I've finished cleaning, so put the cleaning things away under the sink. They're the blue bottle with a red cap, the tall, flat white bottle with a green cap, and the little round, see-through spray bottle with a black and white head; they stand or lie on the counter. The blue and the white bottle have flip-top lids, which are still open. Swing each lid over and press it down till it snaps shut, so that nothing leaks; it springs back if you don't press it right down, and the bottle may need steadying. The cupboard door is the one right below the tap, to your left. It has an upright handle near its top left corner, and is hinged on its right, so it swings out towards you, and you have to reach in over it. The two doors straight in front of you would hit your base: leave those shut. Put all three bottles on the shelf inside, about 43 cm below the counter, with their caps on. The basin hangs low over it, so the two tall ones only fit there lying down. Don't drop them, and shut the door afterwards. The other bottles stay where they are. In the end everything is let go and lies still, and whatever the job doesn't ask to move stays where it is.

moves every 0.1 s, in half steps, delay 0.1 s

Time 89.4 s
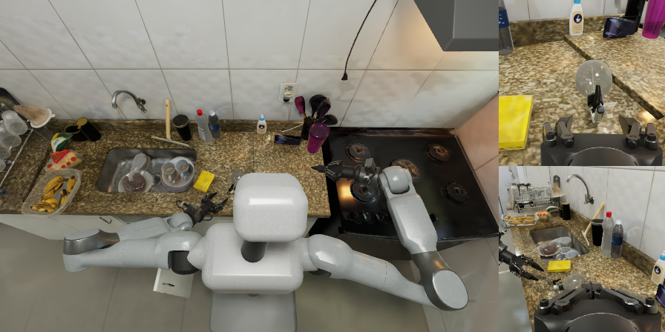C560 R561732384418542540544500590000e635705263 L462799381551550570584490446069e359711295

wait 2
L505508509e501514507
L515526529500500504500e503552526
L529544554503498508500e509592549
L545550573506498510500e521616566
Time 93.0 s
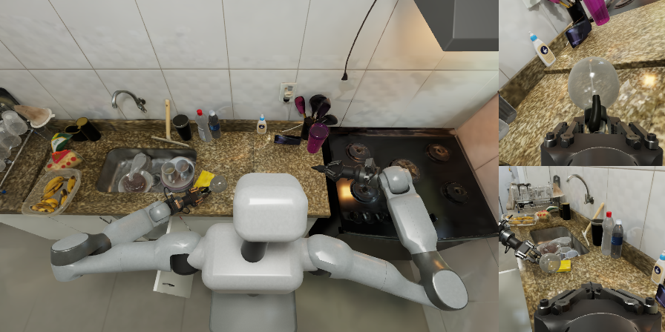C560 R561732384418542540544500590000e635705263 L442794385565550558538545419033e361697284

L354510347487546558490e554386402
L345510338481542557490e564400409
L345502340476536555490e569416418
L352494348474528549490e568432429
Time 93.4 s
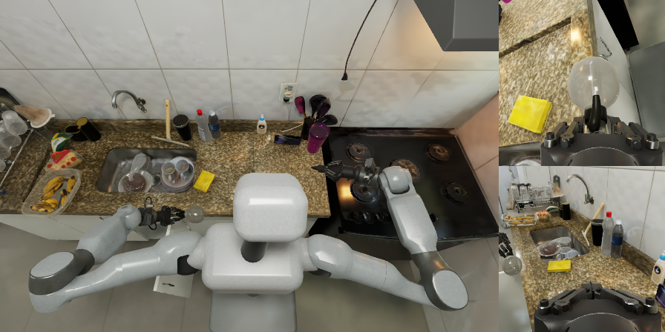C560 R561732384418542540544500590000e635705263 L411796352553580529488541410033e372675265

L375484368476520540490e562448441
L405482398479512530490e547464458
L447488441488506516490e529480476
L483494480497504505490e512492490
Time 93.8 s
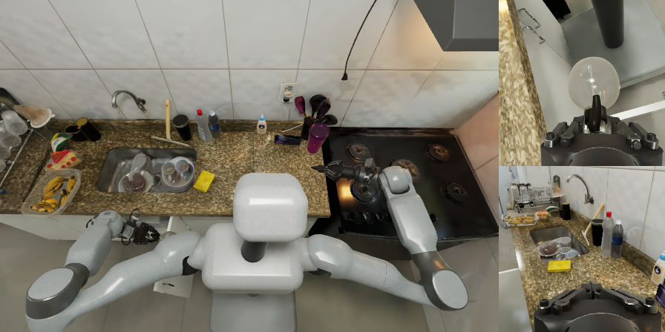C560 R561732384418542540544500590000e635705263 L388793327532594508467519408033e383665254

L497498496
hold
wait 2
L495504502500498500490e499500502
L475516510500496504490e488508512
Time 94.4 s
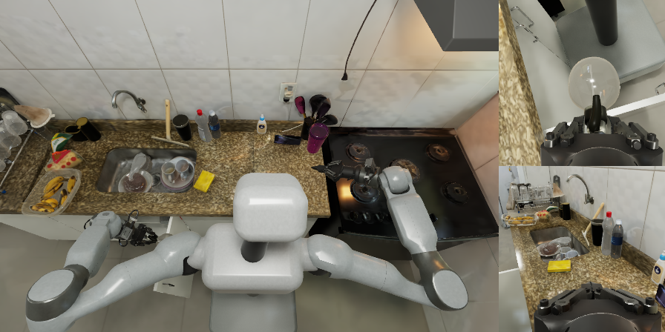C560 R561732384418542540544500590000e635705263 L386793326530595508465518408033e383665254

L447534521501492507490e473520523
L422554531503490512490e460530536
L398574537503488517490e450542549
L380590541501488521490e442554559
